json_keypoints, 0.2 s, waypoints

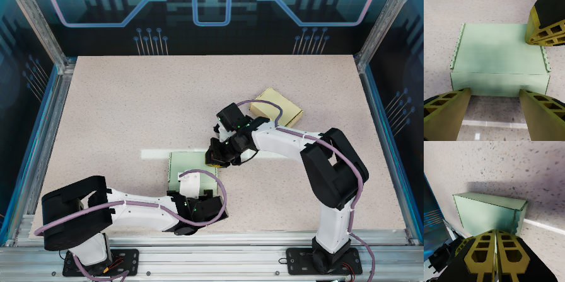R 282 7 52, -2 57 -82, 2 -82 -57, 0. L 191 64 34, 70 2 -71, 2 -100 -1, 76. Camera -163 7 951, 50 -1 -86, -1 -100 0
{"right": {"points": [284.8, -61.4, 150.9, 282.3, 15.3, 58.2, 282.7, -1.1, 46.7]}, "left": {"points": [106.7, 62.0, 119.7, 192.0, 16.1, 34.2, 190.3, 111.8, 34.7]}}

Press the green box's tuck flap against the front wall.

{"right": {"points": [285.0, -59.6, 147.8, 281.9, 16.1, 54.2, 282.1, -0.5, 42.9]}, "left": {"points": [110.6, 63.0, 115.1, 195.7, 17.8, 28.9, 193.4, 114.2, 30.0]}}
